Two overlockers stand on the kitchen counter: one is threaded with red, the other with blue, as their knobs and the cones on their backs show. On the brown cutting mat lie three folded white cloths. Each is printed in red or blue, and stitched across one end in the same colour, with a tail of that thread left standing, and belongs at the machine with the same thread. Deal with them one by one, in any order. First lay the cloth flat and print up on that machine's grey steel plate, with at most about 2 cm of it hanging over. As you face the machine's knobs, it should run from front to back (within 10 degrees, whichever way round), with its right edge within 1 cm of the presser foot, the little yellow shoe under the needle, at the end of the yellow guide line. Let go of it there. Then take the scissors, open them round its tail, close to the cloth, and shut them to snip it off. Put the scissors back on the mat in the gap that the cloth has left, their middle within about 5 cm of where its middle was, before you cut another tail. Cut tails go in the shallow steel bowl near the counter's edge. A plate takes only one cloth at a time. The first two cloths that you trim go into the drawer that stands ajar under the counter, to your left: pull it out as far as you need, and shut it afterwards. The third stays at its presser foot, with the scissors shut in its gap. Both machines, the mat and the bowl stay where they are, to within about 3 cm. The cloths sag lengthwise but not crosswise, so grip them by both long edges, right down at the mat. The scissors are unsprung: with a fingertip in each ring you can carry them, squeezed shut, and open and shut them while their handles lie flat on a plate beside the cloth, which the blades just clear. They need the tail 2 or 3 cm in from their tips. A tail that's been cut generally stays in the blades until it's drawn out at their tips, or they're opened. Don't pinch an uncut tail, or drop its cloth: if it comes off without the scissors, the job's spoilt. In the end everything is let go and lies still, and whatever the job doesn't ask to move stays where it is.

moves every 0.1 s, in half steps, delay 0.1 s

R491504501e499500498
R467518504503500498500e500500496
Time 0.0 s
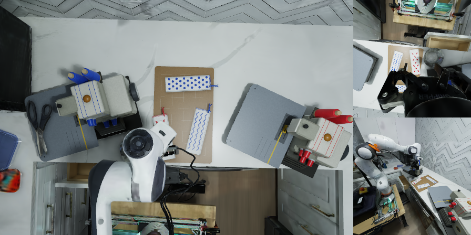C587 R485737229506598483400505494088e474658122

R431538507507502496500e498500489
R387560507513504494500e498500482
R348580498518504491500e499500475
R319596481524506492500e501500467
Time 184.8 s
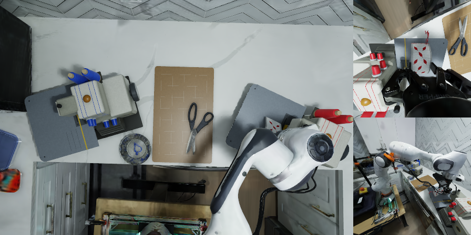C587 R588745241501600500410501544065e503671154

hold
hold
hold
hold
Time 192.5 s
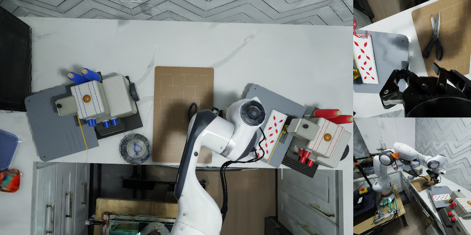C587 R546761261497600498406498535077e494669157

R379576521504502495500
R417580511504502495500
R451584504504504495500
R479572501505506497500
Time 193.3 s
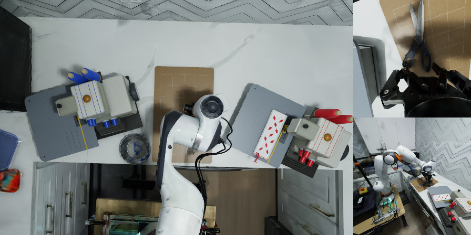C587 R526780265498600498406499533077e491670161

R499502503505506497500
R499502503505506497500
R509502504505508497489
R515504502505508497489
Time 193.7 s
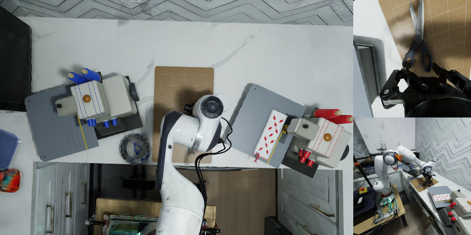C587 R526781266498600498406499534076e491670161

R514504500503506498492
R512504497
R508508497
R505514497
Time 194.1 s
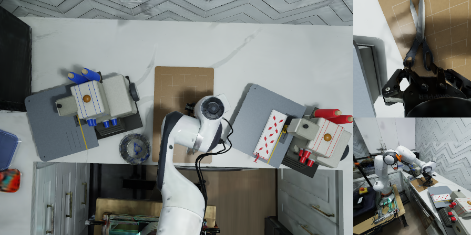C587 R527781266499600500406499535066e492670161

R503520498
R504524500
R504526500
R504526500
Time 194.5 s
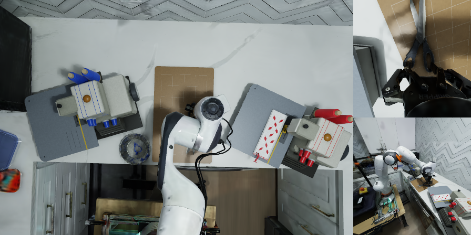C587 R527783266499600500406499535066e492671161

R504524500
R504522500
R504516500
R504516500
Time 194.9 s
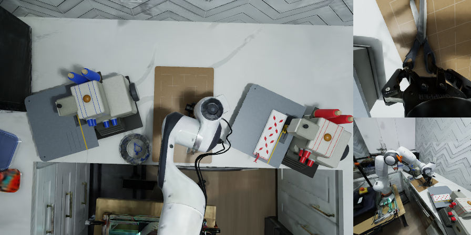C587 R527785266499600500406499535066e492671162

R504516500
R504516500
R503512498
R502504499
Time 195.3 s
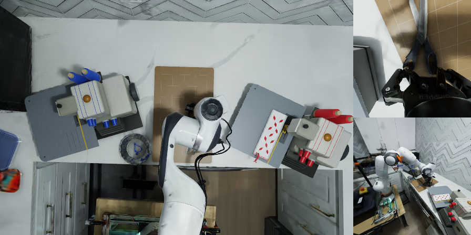C587 R528787266499600500407499536066e492671162

hold
hold
R502500499499500498460
R502500499499500498460
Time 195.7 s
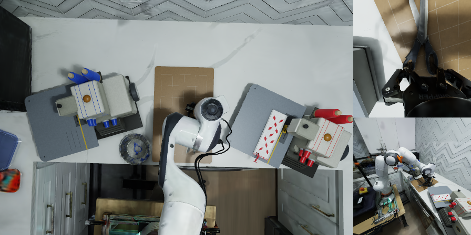C587 R528787266499600500407499536065e493672163

R499500498500500500460
R493502500498500501460
R493504500498500501460
R496504500498500501467
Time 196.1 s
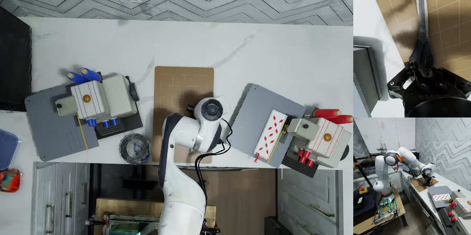C587 R528786266500600500407500536028e492671162

R499504498498500501477
R501504497498500501478
R501504497498500501478
R501504497498500501478
R501504497
R501504497
R501504497
R501504497
R501504497
R501504497
R501504497
R501504497
R501504497
R501504497
R501504497
R501504497
R501504497
R501504497
R501504497
R501504497
R501504497
R501482497
R501462497
R509424499
R517388501499496503490
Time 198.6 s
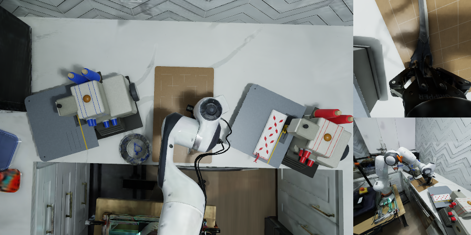C587 R528786266500600500407500536022e492671162

R545362512501490502490
R571350520503482501490
R602352524504476502490
R624362529504470502490
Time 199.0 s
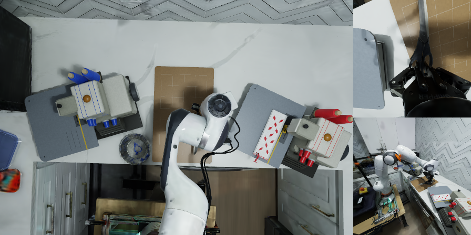C587 R535773267501600499406501534022e493671161

R640376533502466503490
R649392539502462503490
R644414542503462505490
R640430543502464503490
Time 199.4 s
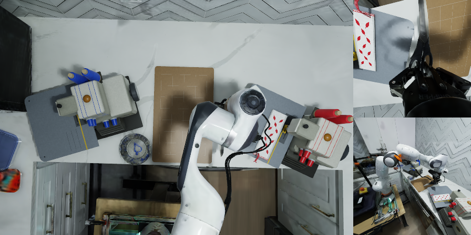C587 R555757268501600499402501520022e499674163

R620446538502468503490
R604454534502470503490
R576460528503476501490
R556462522503482501490
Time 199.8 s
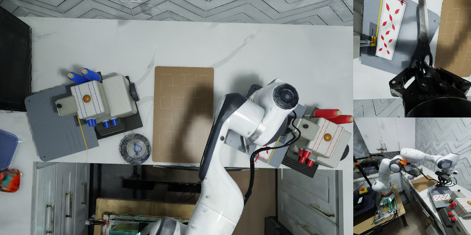C587 R571754272499600499400500507022e508683170

R534462517503486501490
R521458511502490499490
R514458508503492498490
R510458505503492498490
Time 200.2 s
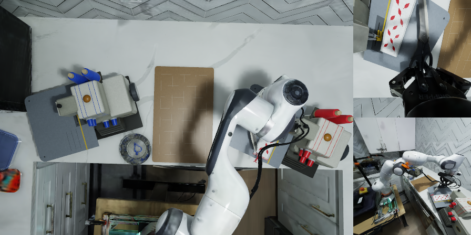C587 R576754274499600499400499504022e512689173

R507458503503492498490
R506460501503492498490
R506466501502494499490
R503476501
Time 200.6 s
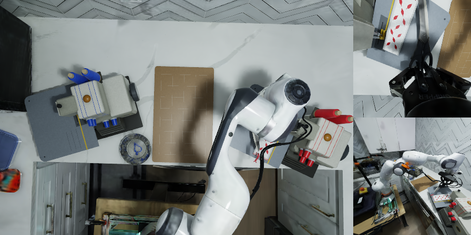C587 R577751274500600499400500501022e512689174

R502488499
hold
R503506501
R501508502
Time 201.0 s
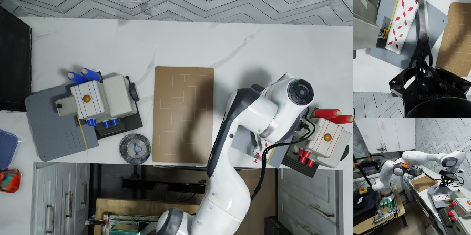C587 R577748274500600500400500500022e512689174

R499504503
R498500501
hold
hold
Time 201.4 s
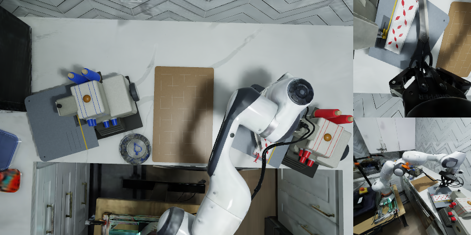C587 R577749274499600499400499500022e513690174

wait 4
R500520496
R499542494
R499564491
R500578493
R500570493
R500556493
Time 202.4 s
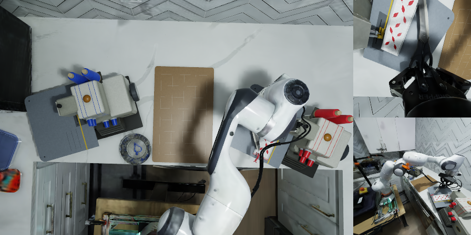C587 R577757274499600499400499500022e513690174

R499538494
R500528496
R500518496
R500510496
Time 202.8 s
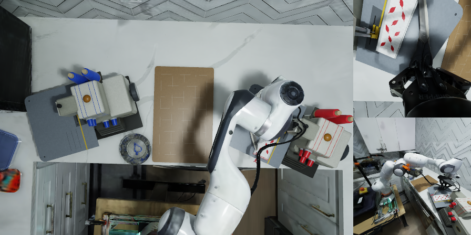C587 R577763274499600498400499499022e513690174

R500506496
R500504496
R500502496
R500502496
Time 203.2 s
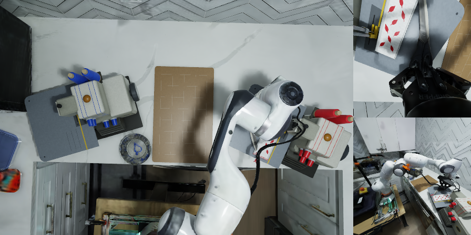C587 R577764274499600498400499499022e513690173

R499502494
R496502493
R497500495
R498500497
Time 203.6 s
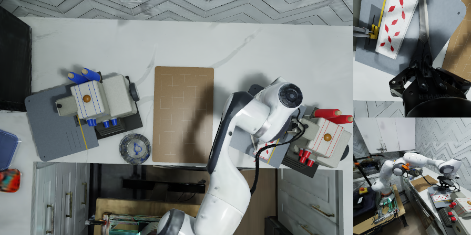C587 R577764273500600500400500500022e513688173

hold
hold
hold
hold
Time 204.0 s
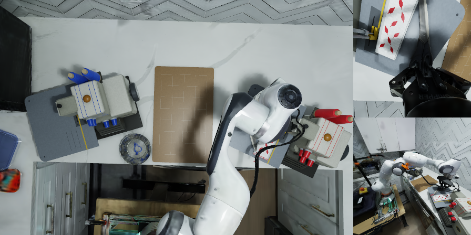C587 R577764273500600499400500500022e512687172

hold
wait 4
R500500504501500502540
R500500504501500502540
R500500504501500502540
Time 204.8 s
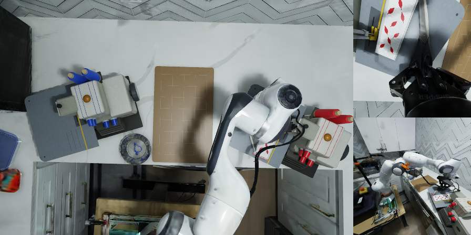C587 R577764273500600499400500500027e512687172

R499500503500500500540
R499502503500500500532
R499506503500500500522
R499508503500500500513
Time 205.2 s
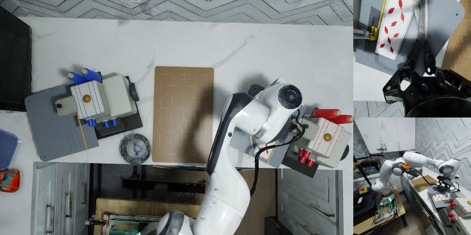C587 R577764273500600500400500500064e512688172

R501510502
R501512502
R501512502
R501512502
R501512502
R500512500
R500510500
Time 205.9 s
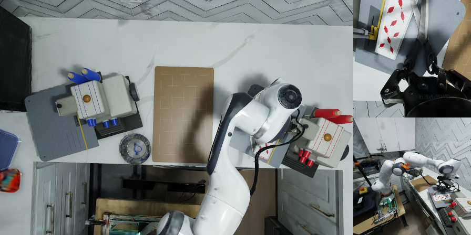C587 R577764273500600500400500500073e512688172

R500508500
R499504498
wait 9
R500502488
R500502477
R501500467
